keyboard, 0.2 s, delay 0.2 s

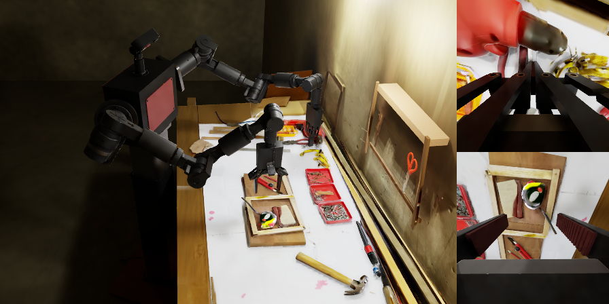R 153 1109 1350, 0 100 0, -98 0 -19, 85. L 425 1246 1900, 1 100 0, 37 -1 -93, 0. Camera 1265, 0 56 83, 100 0 0

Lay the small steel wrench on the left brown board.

L> d1 s4
